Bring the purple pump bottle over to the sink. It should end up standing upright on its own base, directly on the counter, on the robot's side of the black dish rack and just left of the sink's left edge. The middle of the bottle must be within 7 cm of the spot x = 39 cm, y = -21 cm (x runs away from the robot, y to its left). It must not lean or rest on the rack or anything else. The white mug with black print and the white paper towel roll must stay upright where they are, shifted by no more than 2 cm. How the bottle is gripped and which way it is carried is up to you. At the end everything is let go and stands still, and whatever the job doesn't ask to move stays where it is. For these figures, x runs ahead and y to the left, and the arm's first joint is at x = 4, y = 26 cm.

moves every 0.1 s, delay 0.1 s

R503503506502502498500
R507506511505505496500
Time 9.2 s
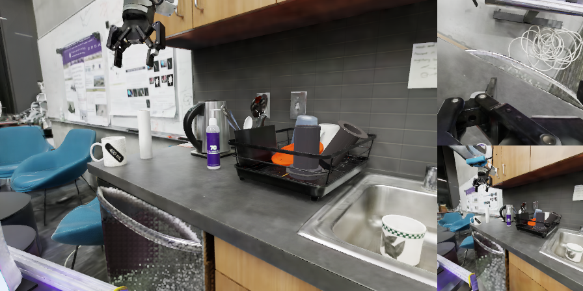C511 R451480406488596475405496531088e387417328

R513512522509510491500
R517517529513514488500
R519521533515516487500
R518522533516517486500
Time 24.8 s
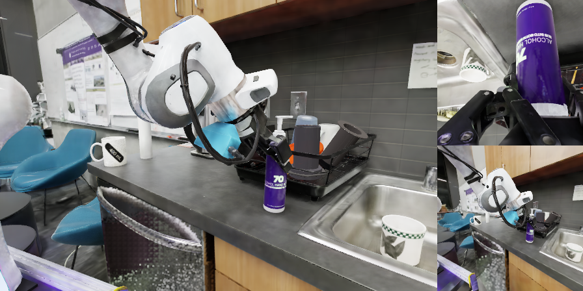C511 R536536381556578529456498590048e421423331

R508492501499499497490
R506493501
R504495500
R501498500
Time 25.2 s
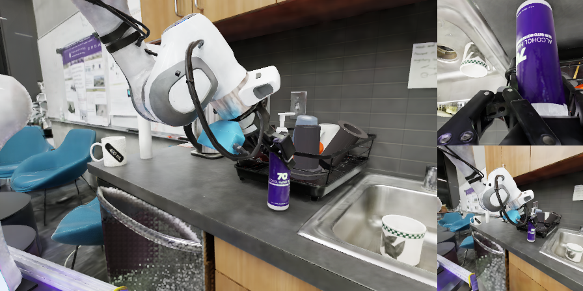C511 R538534382557577529456500590048e422422332

hold
hold
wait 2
R499504500
R499507500
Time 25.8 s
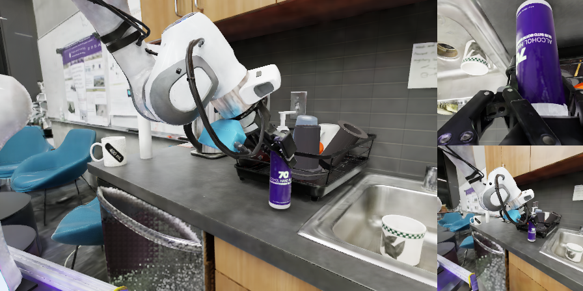C511 R539534382558577528456500590048e422422332

R499509500
R499510501
R498508501
R498507501
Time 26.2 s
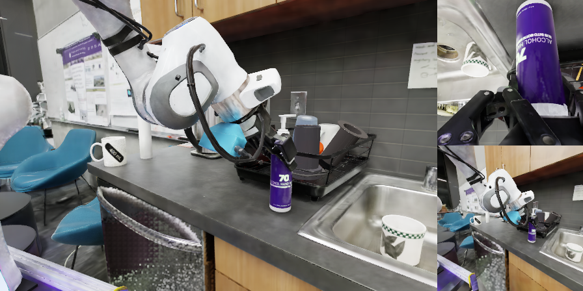C511 R539536381558577528456501590048e423423333

R498505501500500501540
R498504500500500501540
R497504500500500501540
R497504500500500501533
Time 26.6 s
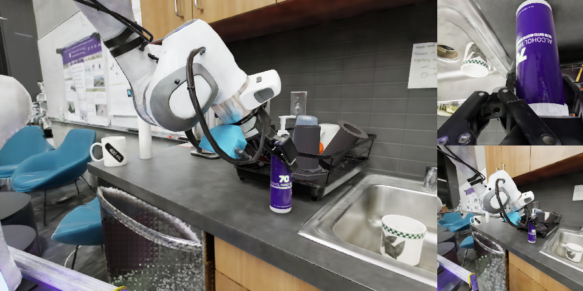C511 R539536382558576528456501590060e423423333

R496503500500500501524
R496502500500500501516
R490494497500500501507
R485485494
